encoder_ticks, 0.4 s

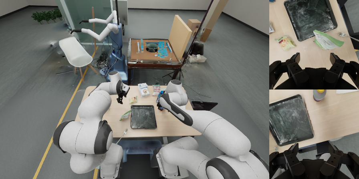R joints 19 -37 -14 -153 -7 110 -18, 321 -221 295, -10 2 -99, -28 -96 1, 76. L joints -11 -14 3 -137 -12 119 63, 436 145 280, -8 -18 -98, -93 36 1, 76. Camera -108 70 1106, 63 -3 -78, -2 -100 3
2266,1621,1891,312,1971,3302,1848,76,1918,1889,2078,492,1916,3406,2769,76

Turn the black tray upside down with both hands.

2299,1634,1880,298,1962,3303,1748,76,1899,1988,2083,554,1866,3420,2855,76
